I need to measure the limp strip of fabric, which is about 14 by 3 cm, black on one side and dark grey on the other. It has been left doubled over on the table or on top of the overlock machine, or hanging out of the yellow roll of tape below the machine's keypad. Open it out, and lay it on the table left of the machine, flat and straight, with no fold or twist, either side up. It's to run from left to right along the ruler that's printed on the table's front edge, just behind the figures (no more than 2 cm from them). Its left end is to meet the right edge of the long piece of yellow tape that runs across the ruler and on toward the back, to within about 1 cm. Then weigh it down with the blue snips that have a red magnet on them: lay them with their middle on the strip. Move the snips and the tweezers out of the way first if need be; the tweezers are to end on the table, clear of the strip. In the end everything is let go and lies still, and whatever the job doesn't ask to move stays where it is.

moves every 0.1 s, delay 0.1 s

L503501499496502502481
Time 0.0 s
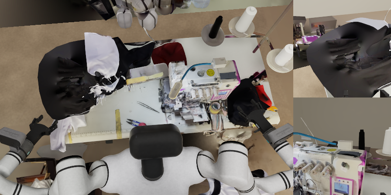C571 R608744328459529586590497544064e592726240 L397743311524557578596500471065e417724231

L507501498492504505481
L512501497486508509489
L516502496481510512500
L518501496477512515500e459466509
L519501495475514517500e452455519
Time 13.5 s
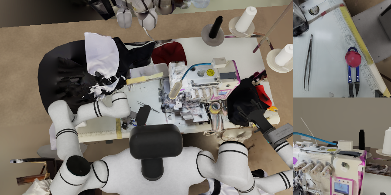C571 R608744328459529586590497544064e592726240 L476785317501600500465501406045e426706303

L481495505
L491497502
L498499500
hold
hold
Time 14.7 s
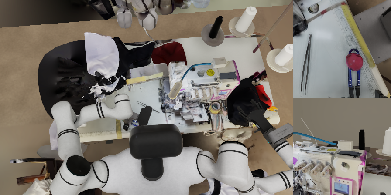C571 R608744328459529586590497544064e592726240 L481790315500600500466500406045e429709303

L511515497
L505514499
L501508500
L501503499
hold
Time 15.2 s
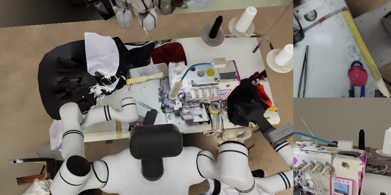C571 R608744328459529586590497544064e592726240 L485795315500600501466501406045e434712302

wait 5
L500503499
L500505499
L500500500
hold
hold
hold
L500499499
hold
L500499500500500500460
L500500500500500500460
L500500500500500500467
L500500500500500500487
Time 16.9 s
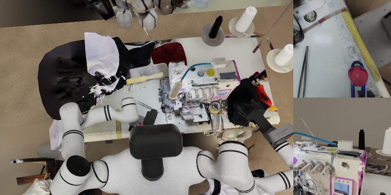C571 R608744328459529586590497544064e592726240 L485795314500600500466501406007e434712302

hold
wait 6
L499492500500500500540
L499484500500500500540
L489480505500500501536
L478480508500500501517
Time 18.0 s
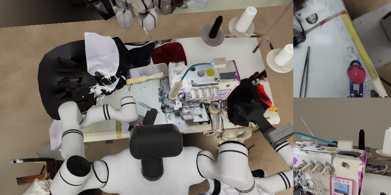C571 R608744328459529586590497544064e592726240 L485791314500600500466500406034e433710303

L469483510500499501506
L466487509
L473491507
L481494505
L491497502
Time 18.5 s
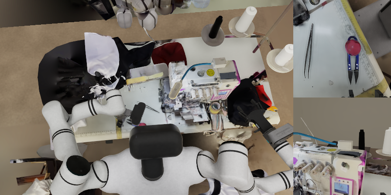C571 R608744328459529586590497544064e592726240 L472783318499600500466500406045e423705302

L497500501
hold
hold
L508505497
L515509495
L527515491
